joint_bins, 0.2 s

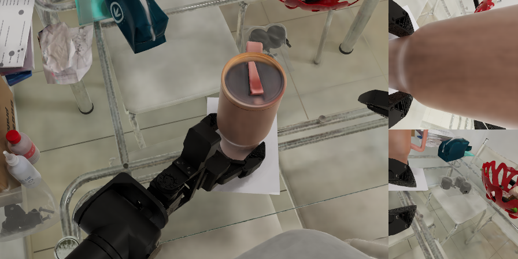R joints -3 -89 37 -97 -130 14 13, 451 -404 125, 66 43 -61, -21 -68 -70, 32. L joints -33 11 -65 -68 30 6 -5, 490 -191 42, 49 -79 -36, -85 -53 0, 80. Camera 140 9 863, 41 -11 -90, -25 -97 0

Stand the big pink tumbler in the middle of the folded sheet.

128 128 128 128 128 128 128 89 128 129 127 127 129 128 129 108
